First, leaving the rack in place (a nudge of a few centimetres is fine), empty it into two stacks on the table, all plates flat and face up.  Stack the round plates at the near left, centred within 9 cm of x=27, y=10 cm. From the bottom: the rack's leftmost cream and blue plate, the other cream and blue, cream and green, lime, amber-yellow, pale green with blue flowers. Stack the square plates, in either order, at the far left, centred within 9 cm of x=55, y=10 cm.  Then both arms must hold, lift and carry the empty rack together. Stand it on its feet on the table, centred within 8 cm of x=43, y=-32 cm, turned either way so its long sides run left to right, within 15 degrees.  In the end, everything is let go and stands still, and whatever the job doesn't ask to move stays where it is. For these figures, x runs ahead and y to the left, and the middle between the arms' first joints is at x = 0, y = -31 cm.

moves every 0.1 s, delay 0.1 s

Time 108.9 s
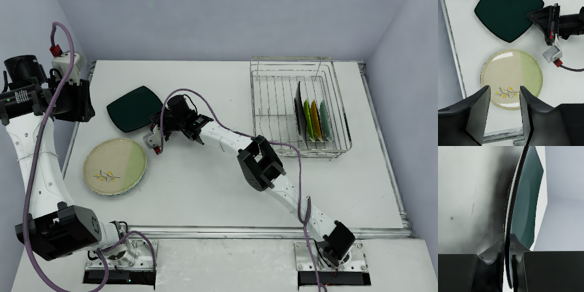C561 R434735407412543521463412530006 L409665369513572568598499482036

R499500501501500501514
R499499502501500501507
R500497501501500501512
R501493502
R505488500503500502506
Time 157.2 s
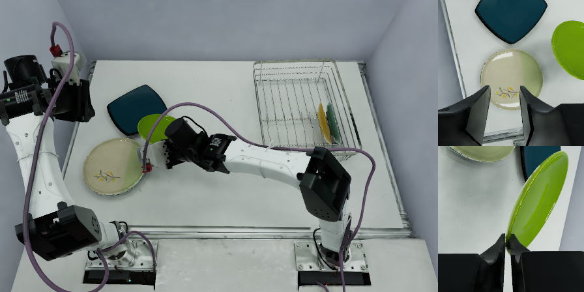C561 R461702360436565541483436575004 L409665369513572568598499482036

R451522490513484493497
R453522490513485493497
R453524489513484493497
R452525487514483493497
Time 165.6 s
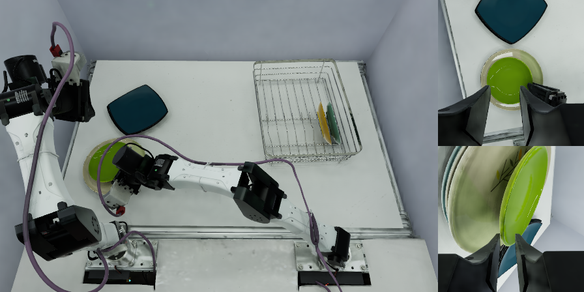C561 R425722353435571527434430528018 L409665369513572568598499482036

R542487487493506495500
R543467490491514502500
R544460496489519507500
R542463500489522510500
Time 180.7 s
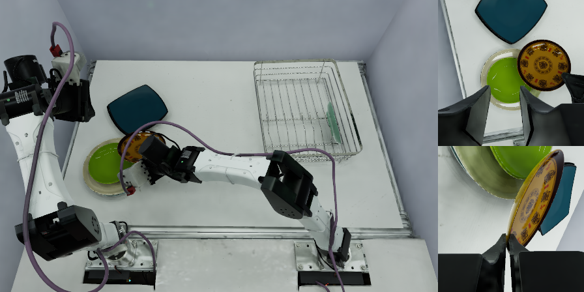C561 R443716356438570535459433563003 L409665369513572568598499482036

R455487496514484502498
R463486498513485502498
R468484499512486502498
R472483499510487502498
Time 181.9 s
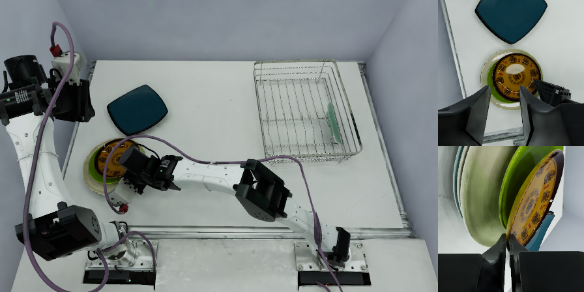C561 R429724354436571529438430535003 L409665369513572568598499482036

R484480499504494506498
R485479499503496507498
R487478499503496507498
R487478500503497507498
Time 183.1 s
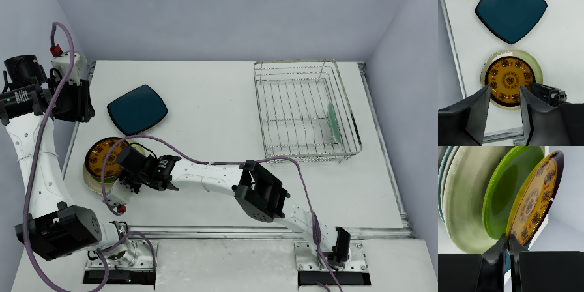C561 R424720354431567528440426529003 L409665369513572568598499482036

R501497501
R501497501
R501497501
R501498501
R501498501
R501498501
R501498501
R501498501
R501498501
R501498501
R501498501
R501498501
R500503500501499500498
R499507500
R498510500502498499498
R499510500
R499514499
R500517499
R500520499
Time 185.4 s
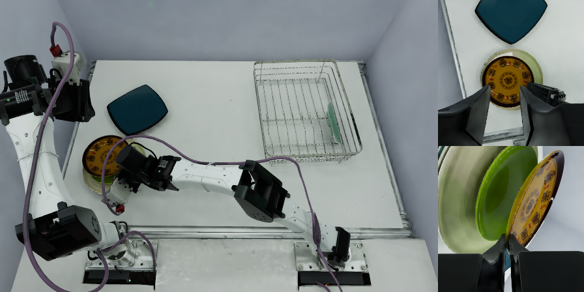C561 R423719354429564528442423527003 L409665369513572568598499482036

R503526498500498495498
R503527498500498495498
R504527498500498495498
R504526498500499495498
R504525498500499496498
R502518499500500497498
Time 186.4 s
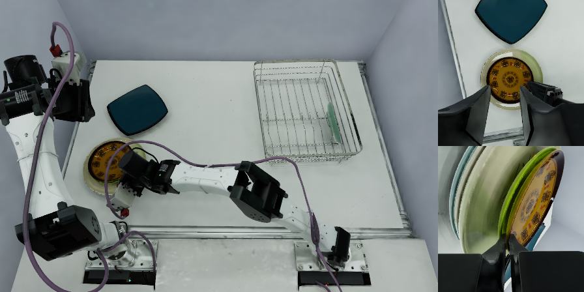C561 R424727354431567528438426526003 L409665369513572568598499482036

R499495500
R499495500
R499495499
R499495500
R499495500
R499495500
R499495500
R499495501
R499495500
R499496500
R499495500
R499495500
R499496500
R498495501499500499514
R497493501498500497507
R499494501497500493511
R505506498495499488500
R518525494493499482506
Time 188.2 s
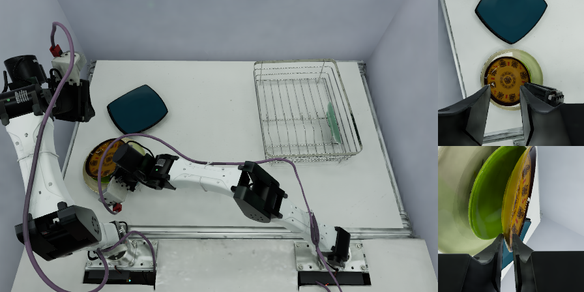C561 R420715355428563529442422525012 L409665369513572568598499482036

R528538489492499478500
R537536486492500479500
R540523485493500482500
R545507485491506489500
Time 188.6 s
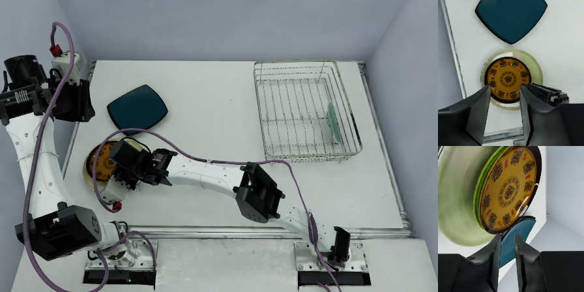C561 R425717354436573526433431529016 L409665369513572568598499482036

R551490486489512495500
R552477491489517502500
R551474497489519505500
R541483501491517506500
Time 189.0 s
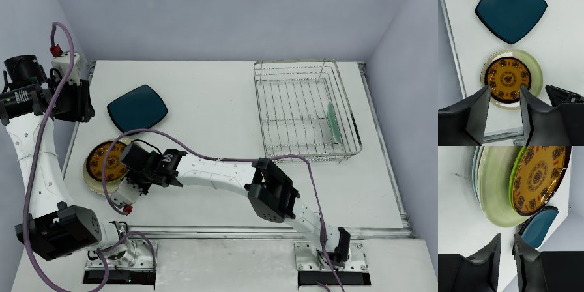C561 R439712349441576526436436542016 L409665369513572568598499482036

R542494505490516504500
R546504507490517503500
R551508510490517502500
R554504513490517503500
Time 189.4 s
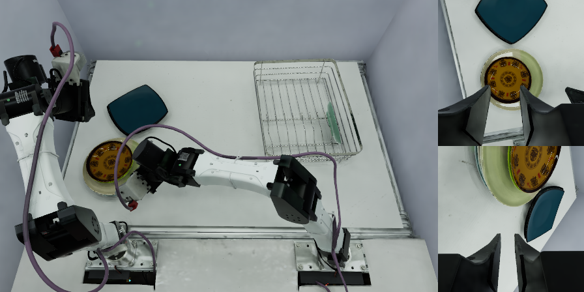C561 R448708348440575528445436554016 L409665369513572568598499482036

R553498514491517504500
R552498513491517505500
R554501512490517504500
R554505510490516504500
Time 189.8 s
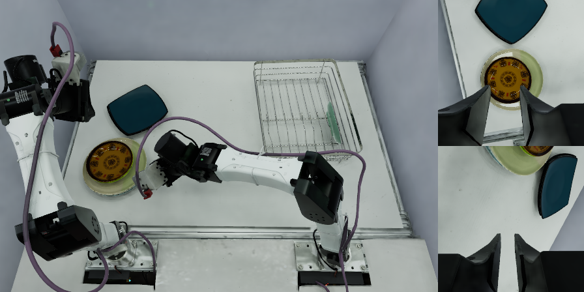C561 R463704352441573533460438567016 L409665369513572568598499482036

R555508510489516503500
R556510510489516503500
R555510509488516504500
R554511507488515504500
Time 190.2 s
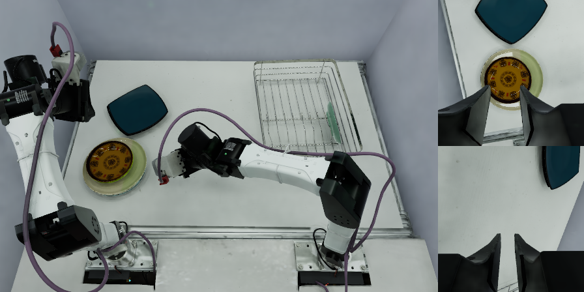C561 R478702356443573538476441577016 L409665369513572568598499482036

R553511506488514504505
R552512505488514504505
R552513504488514503500
R552514504487514503500
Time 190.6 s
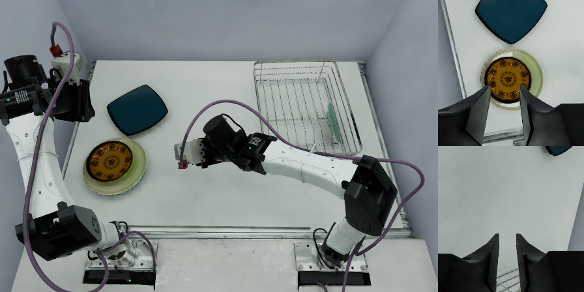C561 R491700359444572542491445583020 L409665369513572568598499482036

R553515503487514503500
R554517501486513503500
R555519499485513502500
R554520497484513502500
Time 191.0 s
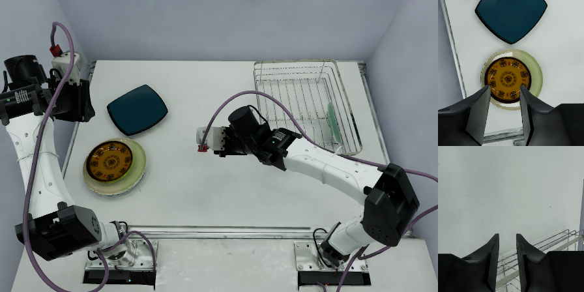C561 R506697364445569547510450586020 L409665369513572568598499482036

R553521496483512501500
R553523494483512501500
R554524493482512501500
R553524492482512502500
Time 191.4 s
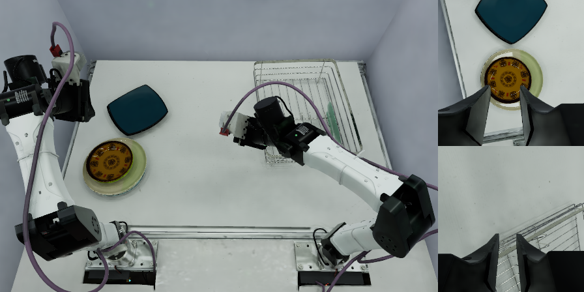C561 R520695368448569550527457586020 L409665369513572568598499482036

R552523492482512502500
R551523491482511503500
R550524490482511503500
R550524489481511504500
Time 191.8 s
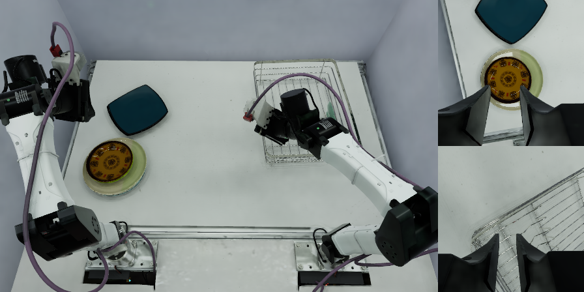C561 R534694371452570553540464584020 L409665369513572568598499482036

R548523489481511505500
R547521489481510505500
R545517490482510506500
R543513492483510507500
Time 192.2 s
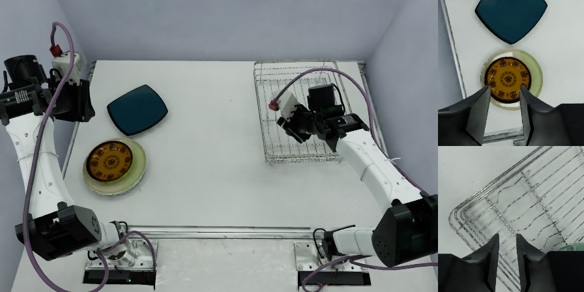C561 R552696373458574553556476579020 L409665369513572568598499482036

R541511495485510508500
R540514496484510508500
R539518496483510508500
R536518496483509509500
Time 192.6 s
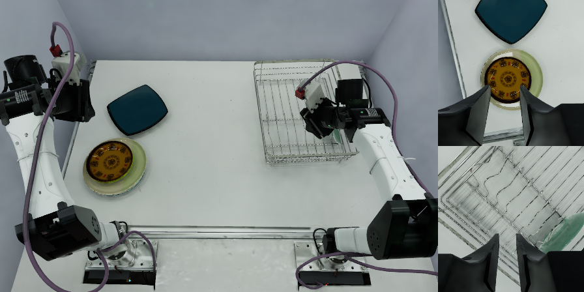C561 R566694376463575555570484570020 L409665369513572568598499482036

R536517497483510509500
R535517497483510510500
R530517496484509510500
R525519494484509511500
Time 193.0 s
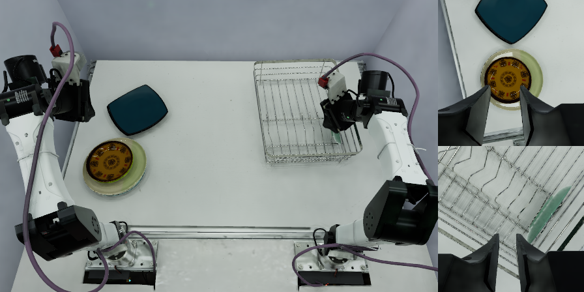C561 R580693380467577554580493560020 L409665369513572568598499482036

R518520492485508511500
R514519493485508511500
R511518493486507510500
R505517492488505509500
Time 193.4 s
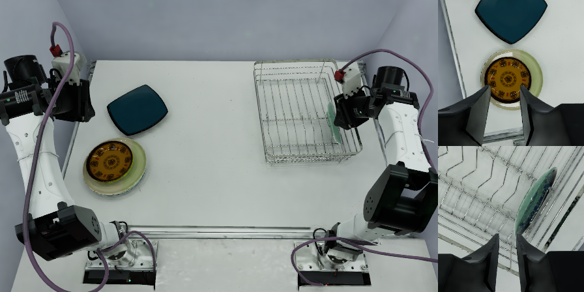C561 R587695382468579552585500552020 L409665369513572568598499482036

R503518491488505510500
R501518490488506510500
R502519492488507510500
R503519493488508510500
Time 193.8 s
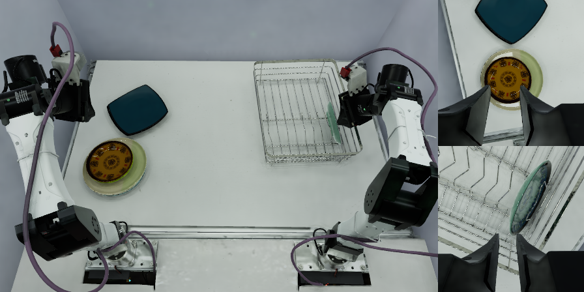C561 R589695382469580552588503548020 L409665369513572568598499482036

R503520493488508510500
R503518493489507509500
R501517491490505508500
R499516490491503507500
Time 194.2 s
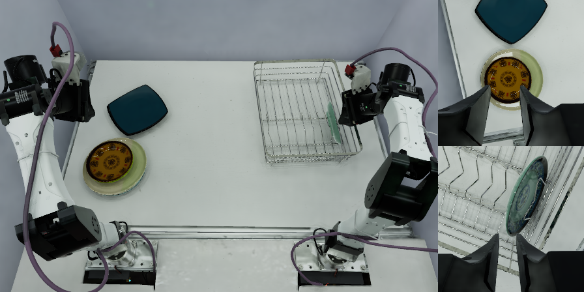C561 R591696384469580551591508541020 L409665369513572568598499482036

R498515490491501506500
R498515490492500506500
R498515490492500506500
R498515489492500505500
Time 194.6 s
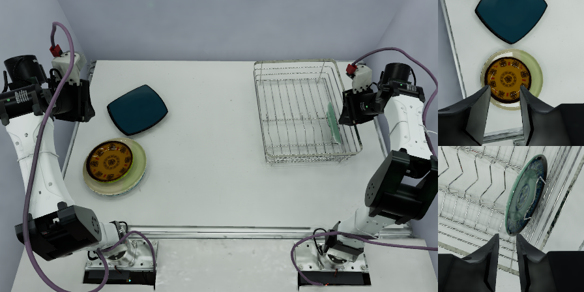C561 R591698383469581549591512539020 L409665369513572568598499482036

R497510491494500504500
R496506494497499503500
R496502497
R498502498
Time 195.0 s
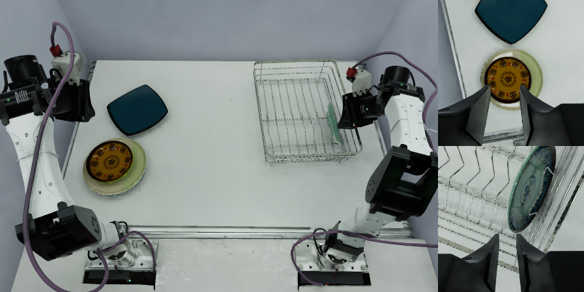C561 R591700381466582545591516538020 L409665369513572568598499482036

R499502499
R500502499
R500502499
R500502499
R500502499
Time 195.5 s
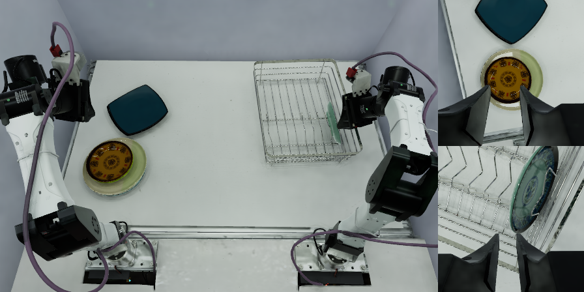C561 R590700381465582545591517538020 L409665369513572568598499482036

hold
hold
R501498501
R501498501
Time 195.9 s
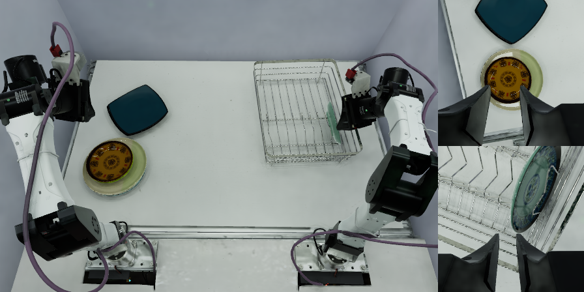C561 R590701381465582545591518538020 L409665369513572568598499482036

R501498502
R501498501
R501498501
R501498501
R501498501
R501499501
R499505505
R497510508
R496514509
R495513507
R495514507
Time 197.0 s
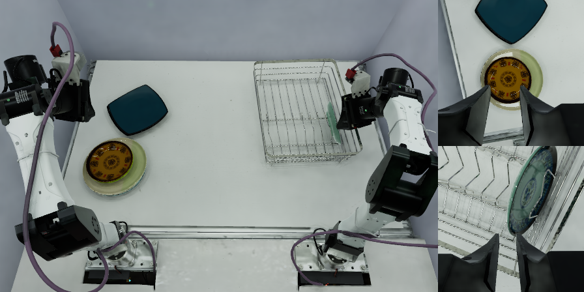C561 R591702382466582547591516539020 L409665369513572568598499482036

R494515507
R493517506497500500500
R493518506496500500500
R494518506497500500500
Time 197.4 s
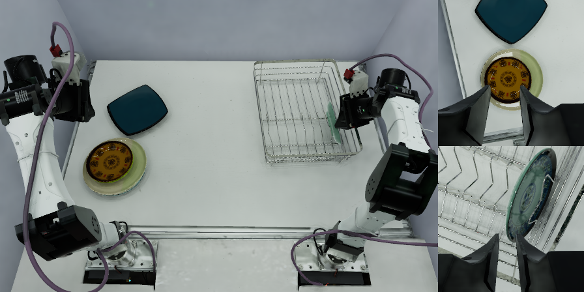C561 R590703384466581548591516539020 L409665369513572568598499482036

R494518506497501499500
R495516504497501499500
R496513503497501499500
R497510502497501500500
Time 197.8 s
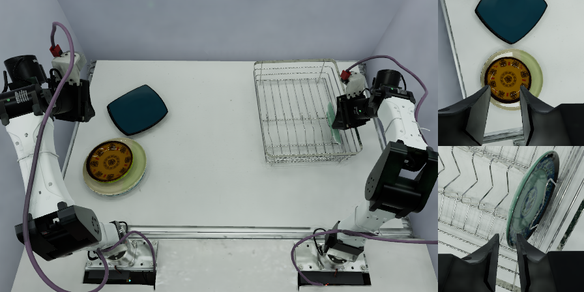C561 R589705385466581547591516539020 L409665369513572568598499482036

R498510501497501500500
R498510500496501500500
R497510500496500500500
R498509500496500500500
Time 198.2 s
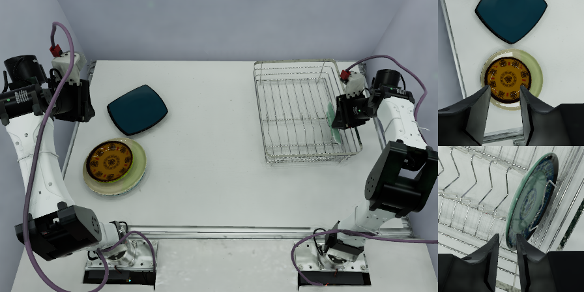C561 R589707386466581547591516538020 L409665369513572568598499482036

R498505500
hold
R500498500
R500497500
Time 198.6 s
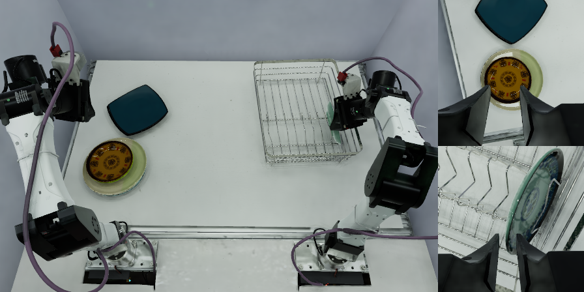C561 R588709386466583545591517538020 L409665369513572568598499482036

R500497500
R500497500
R500497500
R500497500
R500497501
R500497501
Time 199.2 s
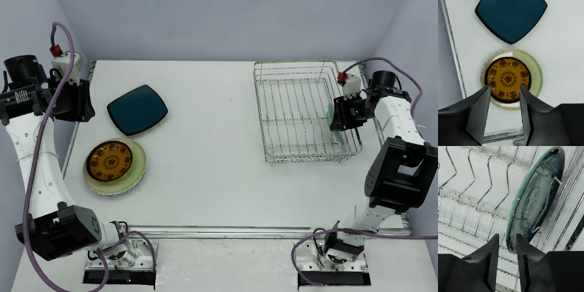C561 R588709385466583544591517538020 L409665369513572568598499482036

R500497502
R500497502
R500498501
hold
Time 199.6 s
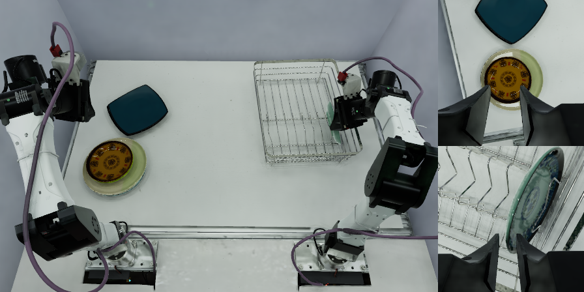C561 R588708386466583545591517538020 L409665369513572568598499482036

hold
hold
R500499500501500500480
R500500500501500500480
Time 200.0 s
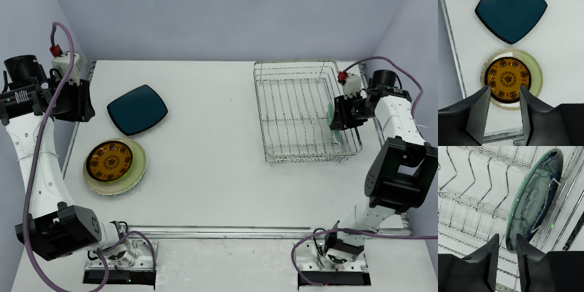C561 R588708386466583545591517538016 L409665369513572568598499482036

R500499500501500500488
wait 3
R498487499500500502497
R497474499500500504497
R492457499500500504497
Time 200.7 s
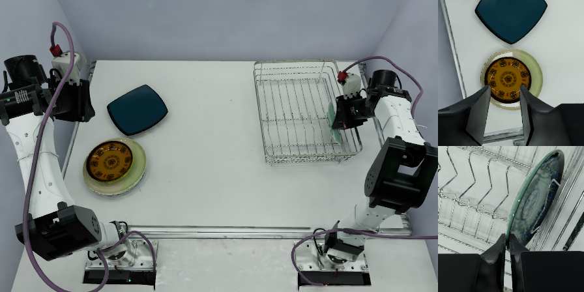C561 R588708386466583544591517538004 L409665369513572568598499482036

R487443500501500504497
R479436499502499500497
R475434498503498495497
R468444493507492492497
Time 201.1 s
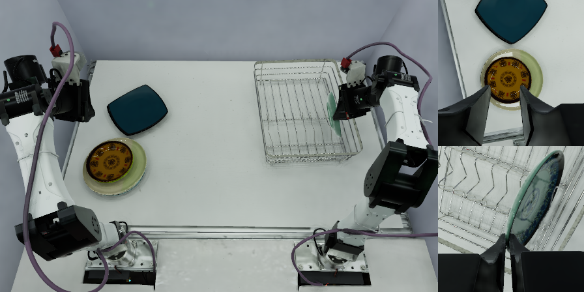C561 R583691387463581545590519540004 L409665369513572568598499482036

R465456489510487491497
R461474484510485491497
R461484486511485491497
R466494490509487492497
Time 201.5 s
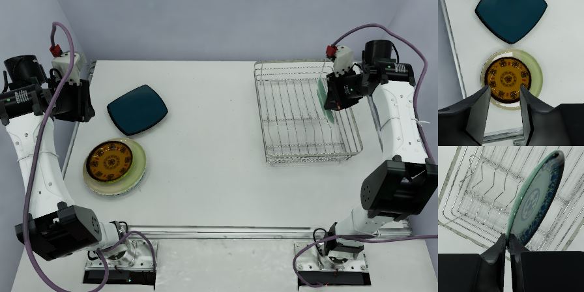C561 R572680384462579548585509552004 L409665369513572568598499482036

R466499495510487493497
R466499500512488493497
R463499501513487492497
R459498500514487493497
